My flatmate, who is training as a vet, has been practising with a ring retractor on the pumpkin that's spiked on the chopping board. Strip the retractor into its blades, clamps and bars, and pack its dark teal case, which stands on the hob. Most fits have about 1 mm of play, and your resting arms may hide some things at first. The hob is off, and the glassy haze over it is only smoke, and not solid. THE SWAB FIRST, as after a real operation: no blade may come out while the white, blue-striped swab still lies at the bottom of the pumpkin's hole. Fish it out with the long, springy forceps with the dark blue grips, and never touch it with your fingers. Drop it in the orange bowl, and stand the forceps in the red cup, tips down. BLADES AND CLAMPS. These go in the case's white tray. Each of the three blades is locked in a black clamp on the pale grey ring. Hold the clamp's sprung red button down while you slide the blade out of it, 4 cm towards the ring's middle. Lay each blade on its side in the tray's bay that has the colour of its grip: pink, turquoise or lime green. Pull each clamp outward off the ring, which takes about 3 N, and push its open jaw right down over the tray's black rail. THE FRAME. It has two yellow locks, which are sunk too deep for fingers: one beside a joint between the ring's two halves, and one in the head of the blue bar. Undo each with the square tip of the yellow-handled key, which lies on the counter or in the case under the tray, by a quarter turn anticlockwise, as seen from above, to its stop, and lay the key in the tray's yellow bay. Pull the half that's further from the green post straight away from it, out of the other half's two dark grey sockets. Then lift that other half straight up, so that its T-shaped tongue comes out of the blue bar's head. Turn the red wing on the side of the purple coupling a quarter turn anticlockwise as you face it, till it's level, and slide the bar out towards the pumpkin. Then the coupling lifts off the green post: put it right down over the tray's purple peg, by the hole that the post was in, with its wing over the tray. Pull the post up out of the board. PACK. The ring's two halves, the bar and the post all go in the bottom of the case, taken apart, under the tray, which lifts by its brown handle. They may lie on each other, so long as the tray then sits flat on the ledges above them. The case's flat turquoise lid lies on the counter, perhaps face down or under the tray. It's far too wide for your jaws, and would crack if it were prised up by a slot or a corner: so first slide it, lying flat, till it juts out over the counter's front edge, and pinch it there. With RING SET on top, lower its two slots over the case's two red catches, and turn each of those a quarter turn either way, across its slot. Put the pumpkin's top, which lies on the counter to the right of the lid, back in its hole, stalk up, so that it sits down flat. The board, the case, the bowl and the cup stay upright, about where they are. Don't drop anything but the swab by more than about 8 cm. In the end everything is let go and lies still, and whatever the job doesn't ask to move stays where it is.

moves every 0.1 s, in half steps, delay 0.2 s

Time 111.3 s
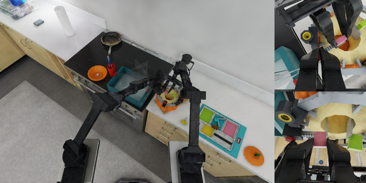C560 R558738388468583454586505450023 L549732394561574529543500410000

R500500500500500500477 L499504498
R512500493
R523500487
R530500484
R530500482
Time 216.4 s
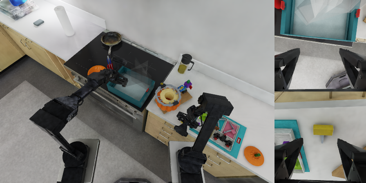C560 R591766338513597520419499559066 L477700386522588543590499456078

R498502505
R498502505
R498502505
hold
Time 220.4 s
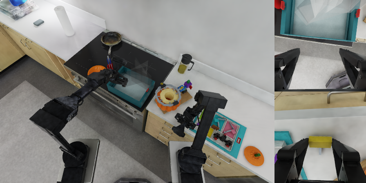C560 R589775340513597520421498561043 L477700386522588543590499456078

R500500500500500500460
R500478500
R500458500
R497428503503494497490
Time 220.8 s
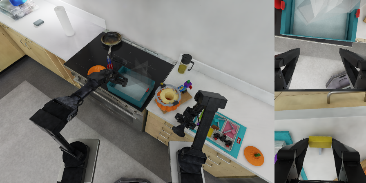C560 R590775340513597520421499561043 L477700386522588543590499456078

R494418500502492495490
R493440498
R486444503504488494490
R481440512508476486490
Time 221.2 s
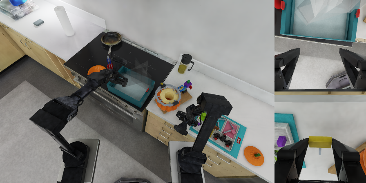C560 R590764341515596522417500556043 L477700386522588543590499456078

R479438519507466480490
R479442519507462478490
R480444520509462477490
R481444518508462476490
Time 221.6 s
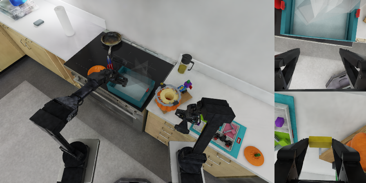C560 R588754344520594529409506542043 L477700386522588543590499456078

R483444522507460474490
R481446522505460473490
R481448524505462473490
R481448522505464473490
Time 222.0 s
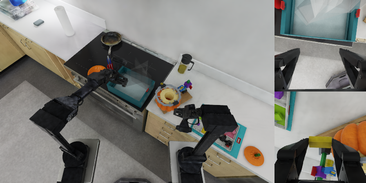C560 R586745348525589537404517523043 L477700386522588543590499456078

R479448523504464471490
R480450525503464469490
R480450527502464467490
R480450531502466467490
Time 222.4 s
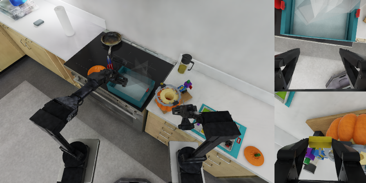C560 R584736352530583546406533502043 L477700386522588543590499456078

R479450536500466466490
R476448539502468465490
R475448542500468466490
R473448542499468464490
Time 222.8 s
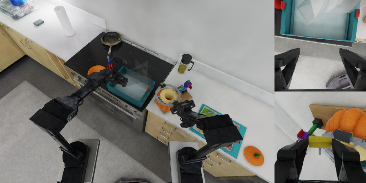C560 R582728357536576553417553481043 L477700386522588543590499456078

R476452543497470463490
R476452543497472463490
R475456542494474462490
R473460542494474462490
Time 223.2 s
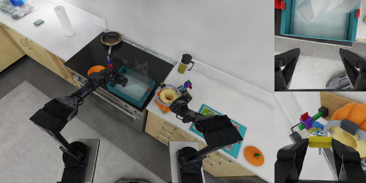C560 R579721362541570558433566467043 L477700386522588543590499456078

R473464542491474460490
R473466542489476459490
R473470542487478460490
R471472543487480460490
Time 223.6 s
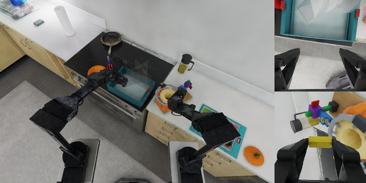C560 R575713370548563562459578453043 L477700386522588543590499456078

R471474543484482459490
R471476543484482459490
R471480543482484460490
R471482543481484460490
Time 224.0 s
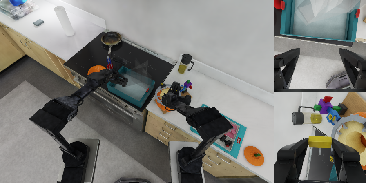C560 R572709376555557561484579441043 L477700386522588543590499456078

R473484542479486461490
R471486541479488461490
R471488541479488461490
R469492542478490464490
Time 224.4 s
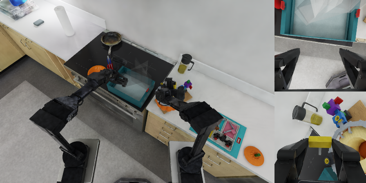C560 R568707383563551559509571430043 L477700386522588543590499456078

R469494542476492464490
R470498544476492464490
R471500543474494465490
R469504542472494466490
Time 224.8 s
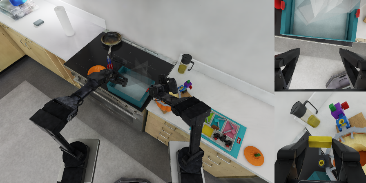C560 R564708390570546554527554420043 L477700386522588543590499456078

R467508543471496468490
R465510543471496468490
R467512543472498470490
R468514540473498474490
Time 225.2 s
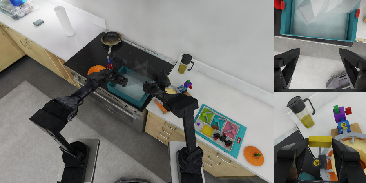C560 R560711397578540548539529412043 L477700386522588543590499456078

R475506531483500483490
R480502525489500489490
R482502520493500492490
R483500517493498494490
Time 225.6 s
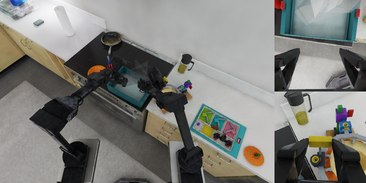C560 R556716402583537542542509410043 L477700386522588543590499456078

R483498517496498495490
R483494517499498496490
R484494515499498496490
R484492515499498496490
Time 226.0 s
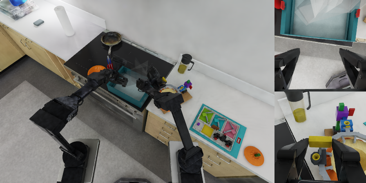C560 R555720404585536539541501409043 L477700386522588543590499456078

R484492515499498496490
R485488512
R486484509
R486482508
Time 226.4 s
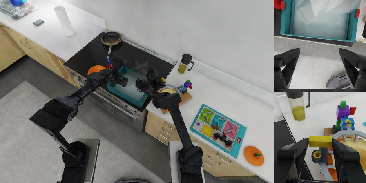C560 R554722406586535537541497409043 L477700386522588543590499456078

R486482508
R488480507
R491482505
R495486504
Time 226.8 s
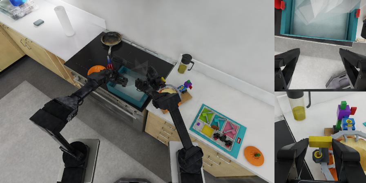C560 R553722406586535538541497409043 L477700386522588543590499456078

R498488505
R500488504
R499490503
R499492503
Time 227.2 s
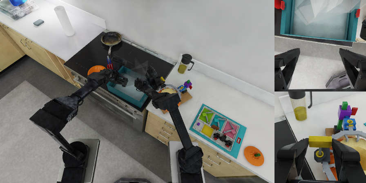C560 R552722407586535538542497409043 L477700386522588543590499456078

R500494500
R500496500
hold
hold
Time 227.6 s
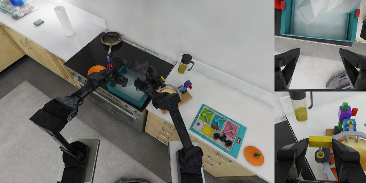C560 R552721407585535539542498409043 L477700386522588543590499456078

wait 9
R502502499
R504504500500498500490
R504508500
R504508500
R504510500
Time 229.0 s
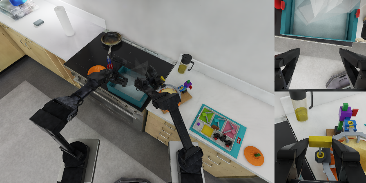C560 R552721407585535539543497410043 L477700386522588543590499456078

R504512500
R504516500
R504520500
R506526500
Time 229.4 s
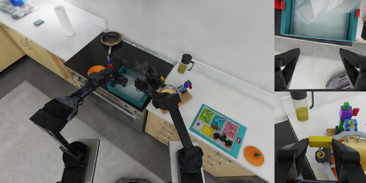C560 R552721407585535540543498410043 L477700386522588543590499456078

R506530498
R506526498
R506522500
R504518500
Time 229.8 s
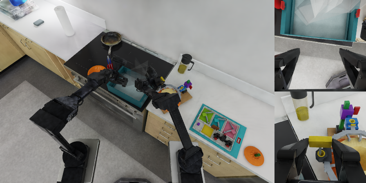C560 R552722407585535540543499410043 L477700386522588543590499456078

R506516500
R506516498
R506518498
R502512499
R503506501
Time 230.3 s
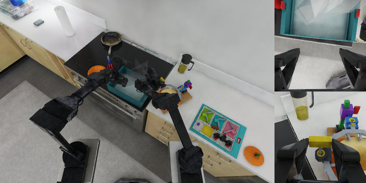C560 R552724407585534540543498410043 L477700386522588543590499456078

hold
hold
hold
hold
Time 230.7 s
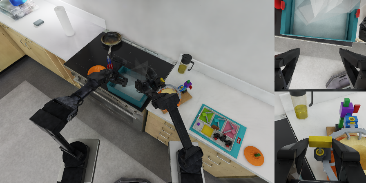C560 R552725407585534540543497410043 L477700386522588543590499456078

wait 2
R500498500500484500490
R498500501500468500490
R498494501500456500490
R500492500500454500490
R500492500500454500490
R501492497499454498490
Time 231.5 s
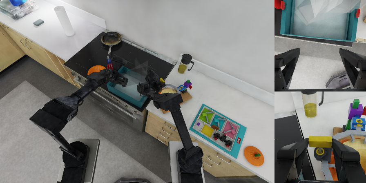C560 R552726407578534552556498417043 L477700386522588543590499456078

R502492499499454498490
R501492497499452498490
R501494497499452498490
R500494496499454498490
